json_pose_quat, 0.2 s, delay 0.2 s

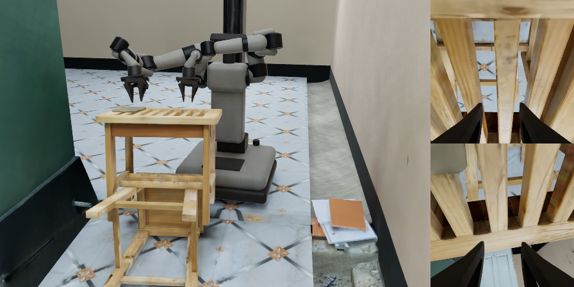R 536 -258 91, 48 22 -85, -14 97 17, 34. L 365 -96 59, 37 5 -93, -16 99 -1, 34. Camera 2079 452 510, -91 -23 -34, -24 97 0
{"right": {"position": [0.536, -0.258, 0.091], "rotation": [0.254, -0.048, 0.961, 0.103], "gripper": 0.034}, "left": {"position": [0.365, -0.096, 0.059], "rotation": [0.192, -0.081, 0.978, 0.011], "gripper": 0.034}}

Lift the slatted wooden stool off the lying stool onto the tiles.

{"right": {"position": [0.531, -0.255, 0.086], "rotation": [0.221, -0.081, 0.971, 0.034], "gripper": 0.035}}
